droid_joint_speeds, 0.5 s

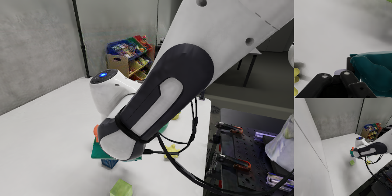R joints 63 46 -41 -119 37 143 72, 515 159 107, -5 -17 -98, 96 27 -9, 49. Camera 318 479 571, 33 -80 -50, -93 -38 0

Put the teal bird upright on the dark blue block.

[0.33, 0.54, -0.31, 0.35, -0.36, -0.28, 0.70, 0.90]
